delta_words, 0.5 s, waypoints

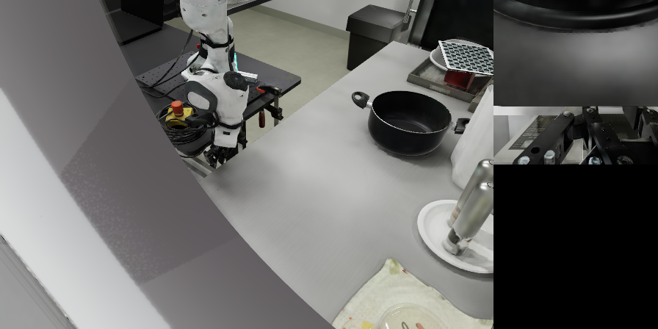R -97 832 936, -21 97 12, 69 6 72, 31. Camera 783, 0 67 75, 100 0 0

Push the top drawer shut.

R left 42 down 4 near 52 tipleft 1 close 1
